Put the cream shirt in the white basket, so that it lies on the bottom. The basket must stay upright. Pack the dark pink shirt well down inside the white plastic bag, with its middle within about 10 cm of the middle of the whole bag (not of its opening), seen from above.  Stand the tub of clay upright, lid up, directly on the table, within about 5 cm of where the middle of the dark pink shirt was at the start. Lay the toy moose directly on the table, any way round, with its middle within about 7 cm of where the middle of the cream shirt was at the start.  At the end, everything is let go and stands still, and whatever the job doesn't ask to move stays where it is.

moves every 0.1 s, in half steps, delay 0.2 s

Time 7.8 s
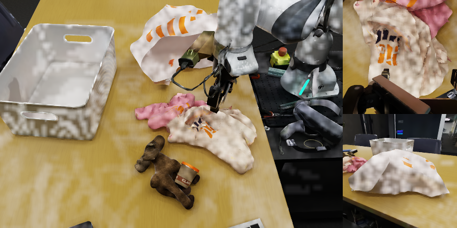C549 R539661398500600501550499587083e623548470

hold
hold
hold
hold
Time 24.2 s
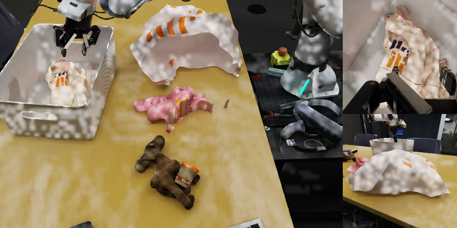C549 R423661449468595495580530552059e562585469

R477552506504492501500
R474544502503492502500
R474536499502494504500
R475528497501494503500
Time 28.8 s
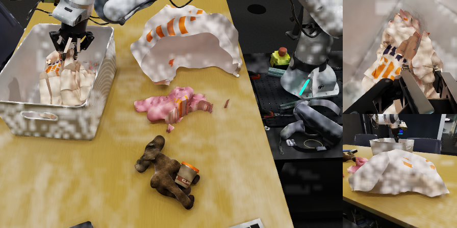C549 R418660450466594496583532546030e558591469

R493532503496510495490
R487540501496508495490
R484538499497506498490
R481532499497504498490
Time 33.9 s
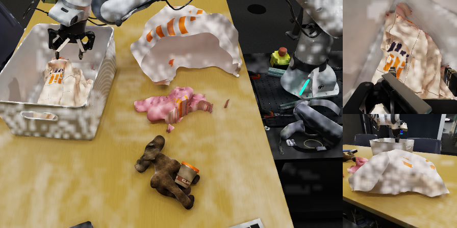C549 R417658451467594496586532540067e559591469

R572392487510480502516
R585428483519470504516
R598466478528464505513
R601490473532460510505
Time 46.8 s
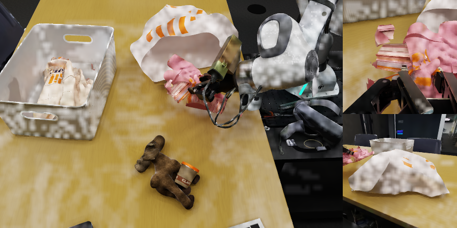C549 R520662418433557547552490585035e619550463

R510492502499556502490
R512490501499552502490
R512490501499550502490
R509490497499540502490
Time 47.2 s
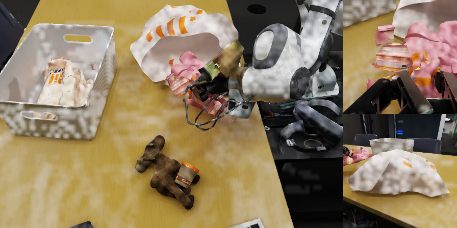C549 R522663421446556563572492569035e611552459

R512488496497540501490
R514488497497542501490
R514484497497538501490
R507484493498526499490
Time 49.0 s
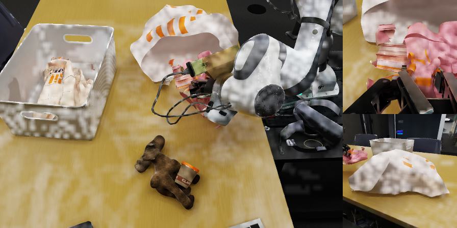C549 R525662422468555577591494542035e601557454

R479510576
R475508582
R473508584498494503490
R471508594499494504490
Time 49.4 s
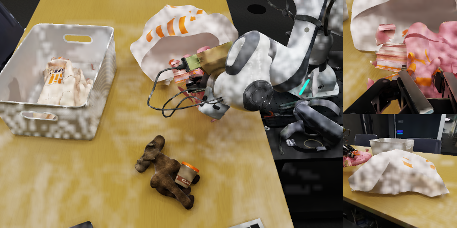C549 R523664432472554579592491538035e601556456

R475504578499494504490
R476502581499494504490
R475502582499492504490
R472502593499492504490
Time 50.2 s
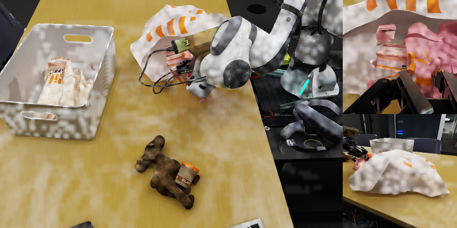C549 R517666455473553580593492536035e604553462

R483500573501490503490
R488502577501492503490
R489504580501492503490
R491506576501490503490
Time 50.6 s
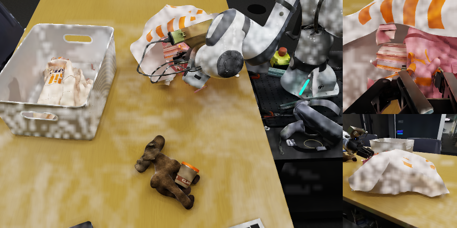C549 R514666466472551581593492537035e605552465

R490510585499492504490
R491510586499492504490
R494510571499492504490
R494512564499492504490
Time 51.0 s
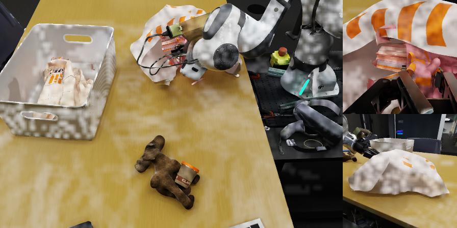C549 R512667478472549582593492537035e606552468

R495512553499492504490
R495514545497492505490
R497514539497494505490
R499512529497494505490
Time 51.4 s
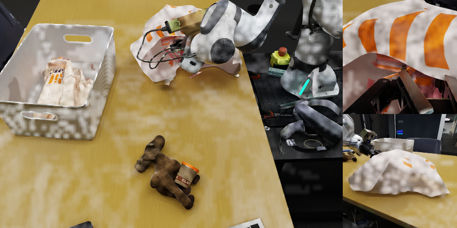C549 R511669487471548583592491538035e606551470

R501514520495494507490
R499520512495494507490
R500524510495494507490
R500528510495496507490
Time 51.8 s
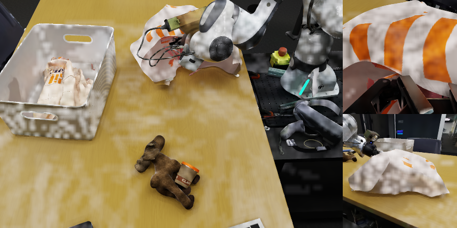C549 R511669490470547583592491538035e606551470

R499532512495496504490
R499532509495496504490
R497528508495496504490
R497522505495496504490
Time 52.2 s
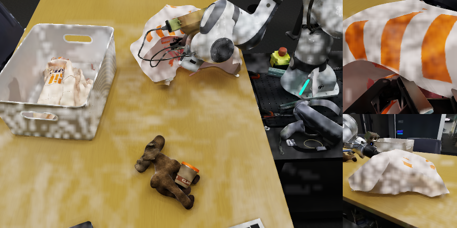C549 R511671491470547583592491538035e605552470

R496520502495496504490
R496518502494496505490
R496518502494496505537
R499516502495496504537
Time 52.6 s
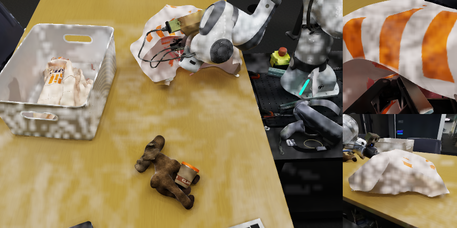C549 R511672492470547583592491539035e604552471

R502512501496498502537
R503506499499498502528
R501500498500500500519
R500498500500500500511
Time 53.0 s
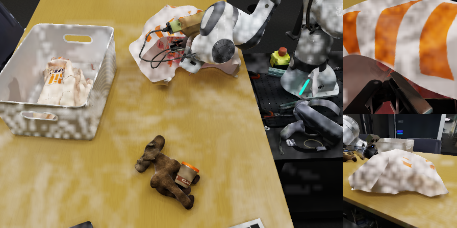C549 R510674492468548581591494540061e604552471

hold
hold
hold
hold
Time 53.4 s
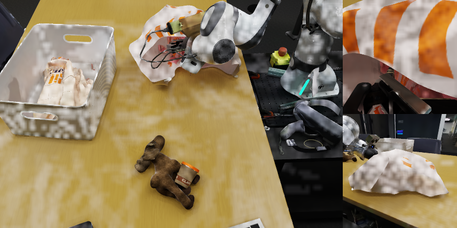C549 R511674492468548581591494540071e604552471

hold
hold
hold
hold
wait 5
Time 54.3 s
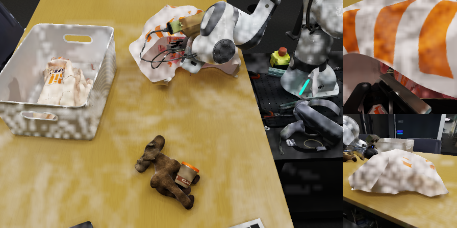C549 R511674492468548581591494540071e604552471

hold
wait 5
R510486475
R521470452
R523468446
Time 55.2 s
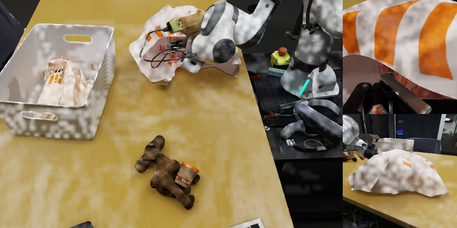C549 R510674492468548581591494540071e605552471

R536446420
R546430405
R550428401
R546428405
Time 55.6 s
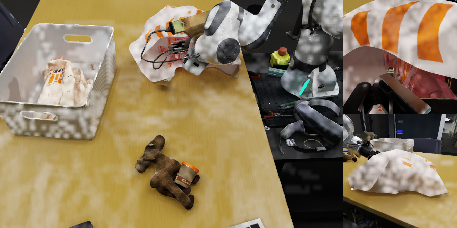C549 R514669482468550580592495540071e609551469

R542436415
R532454444505500496500
R528464442499504497500
R527470433496506499500
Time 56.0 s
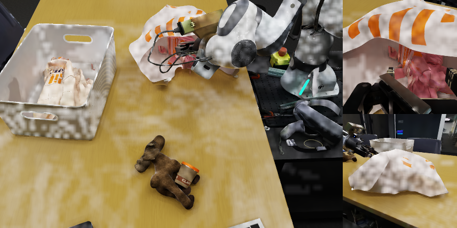C549 R519660467466549580591496541071e616549468

R525470422493506500500
R522476408483508503500
R520484404476510503500
R517490412475512505500
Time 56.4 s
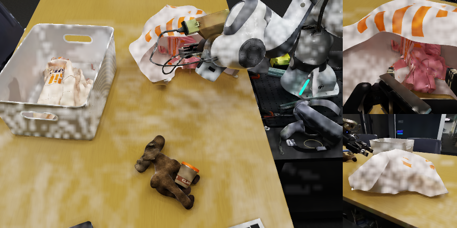C549 R521657457467554577592499540071e618549467

R514496410471512507500
R510504405469512510500
R510508405469512510500
R511510400467514509500
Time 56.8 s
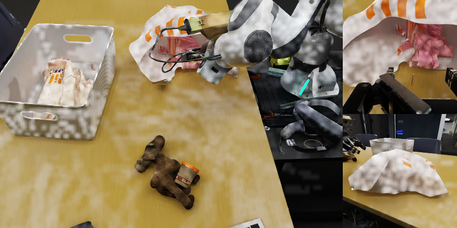C549 R522655443469564570593507536071e619549466

R512514399464514509500
R511516400467514509500
R509516399467514509500
R509518396465514508500
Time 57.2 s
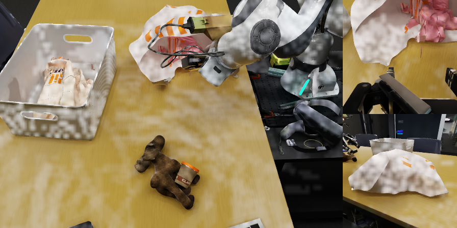C549 R523655430468574559594517529071e619549466

R509520399467514506500
R510520398467514506500
R510522395467516506500
R510522398468514504500
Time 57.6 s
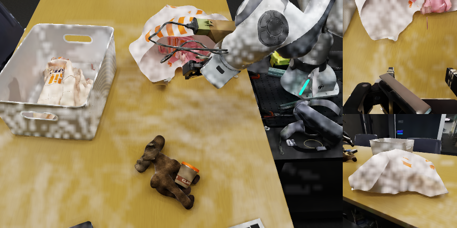C549 R523655416467582547594526521071e619549465

R511522396468514504500
R511522393465514505500
R512522399468514504500
R513522397468516504500
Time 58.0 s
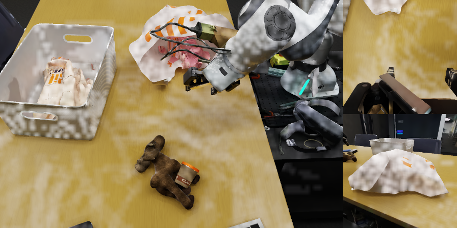C549 R523656401465588533594533512071e617550464

R513522394466516503500
R513522397466514503500
R513524394466514503500
R513526394466514503500
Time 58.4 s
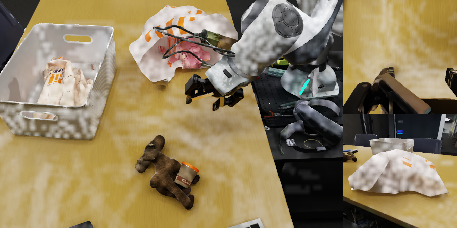C549 R523656387462591519592538501071e615550462

R511526400469514503500
R505538401466514503500
R497544406468514504500
R493550415469512506500
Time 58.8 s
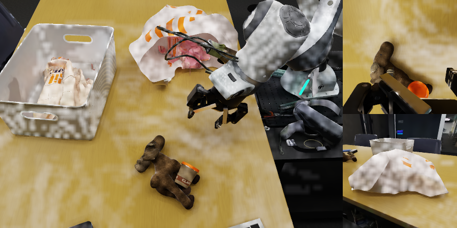C549 R524657373460592505591540489071e612551460

R490554430473512503500
R489554442479510502500
R489550456483508500500
R490544462487506501500
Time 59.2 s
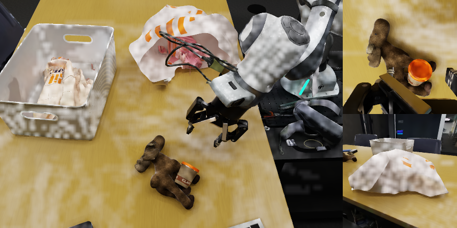C549 R522662363457590493589541478071e607553458

R493538468489506502500
R495534472492506502500
R497532473492504502500
R498532474493504500500
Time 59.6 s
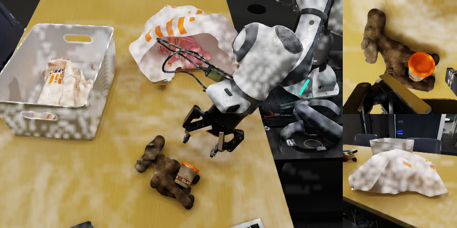C549 R520665359456589488588540473071e603555457

R497532476493504500500
R499530477494504501500
R501526481
R503522485
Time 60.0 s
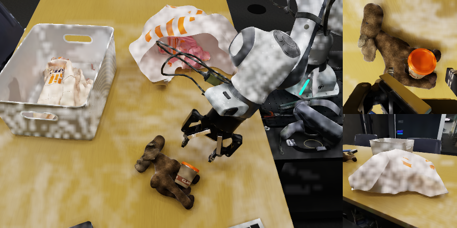C549 R519667357455588485587540471071e601556456

R504520488
R504518491
R504516491
R503512495
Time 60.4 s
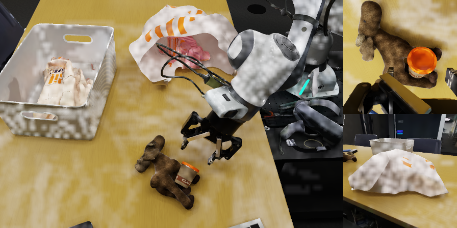C549 R519669356454587484587540470071e600557455

R499506497
hold
hold
hold
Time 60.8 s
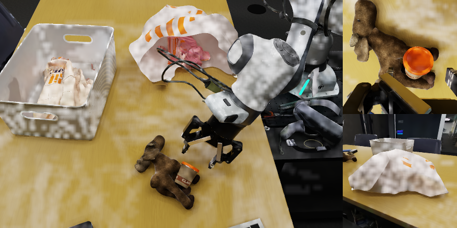C549 R520670355455588484587539470071e599557454

hold
R502500504
R502500504
R502500504
R502500504
R502500504
R502500504
R496518495
R489534488500498500500
R485546483
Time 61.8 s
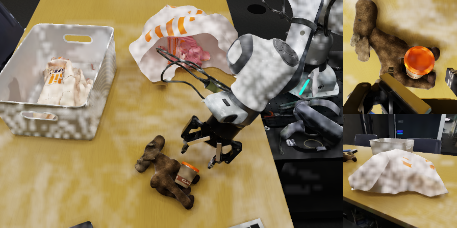C549 R519670355454588484587540470071e598558454

R485542480499496497500
R482538477
R480530479
R480526479
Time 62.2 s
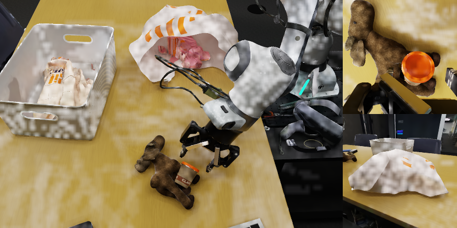C549 R518676355455588486587540471071e595560452

R482524480
R485522480
R486522481
R486520481
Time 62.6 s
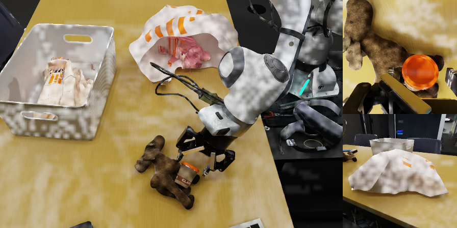C549 R516679354455588486587540472071e592562450

R488520482494498498500
R491514482494498498500
R493510483493498500500
R495506482494498501500
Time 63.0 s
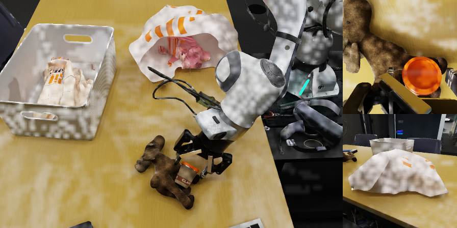C549 R515682354455588486587540472071e591563449

R497502483
R499502484
R497502486
R497502491
